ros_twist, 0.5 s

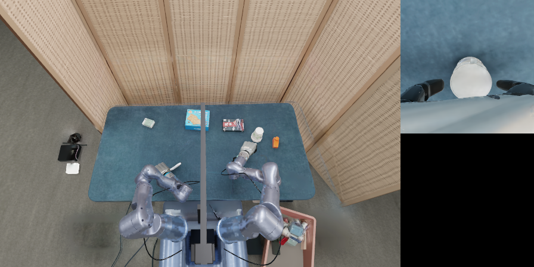R 462 -276 52, 0 -2 -100, 94 -34 0, 67, tips -5 90 126, -14 145 139, -23 79 97, -35 84 75, -51 82 66. L 329 231 32, 8 -12 -99, 77 63 -1, 14, tips -3 95 113, 14 115 138, 21 81 92, 35 87 77, 51 83 66. Camera -84 -2 1319, 48 2 -88, 2 -100 -1

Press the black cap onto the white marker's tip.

right_twist: {linear: {x: -0.130, y: -0.074, z: 0.017}, angular: {x: -0.30, y: 0.07, z: 0.22}}
right_gripper: {position: 0.039}
right_thumb: {thumb_x: 0.003, thumb_y: 0.010, thumb_z: -0.015}
right_index: {index_x: -0.001, index_y: -0.028, index_z: -0.001}
right_middle: {middle_x: 0.000, middle_y: 0.000, middle_z: 0.000}
right_ring: {ring_x: 0.000, ring_y: 0.000, ring_z: 0.000}
right_little: {little_x: 0.000, little_y: 0.000, little_z: 0.000}
left_twist: {linear: {x: 0.040, y: -0.054, z: -0.005}, angular: {x: -0.46, y: 0.22, z: -0.38}}
left_gripper: {position: 0.000}
left_thumb: {thumb_x: 0.000, thumb_y: 0.000, thumb_z: 0.000}
left_index: {index_x: 0.000, index_y: 0.000, index_z: 0.000}
left_middle: {middle_x: 0.000, middle_y: 0.000, middle_z: 0.000}
left_ring: {ring_x: 0.000, ring_y: 0.000, ring_z: 0.000}
left_little: {little_x: 0.000, little_y: 0.000, little_z: 0.000}
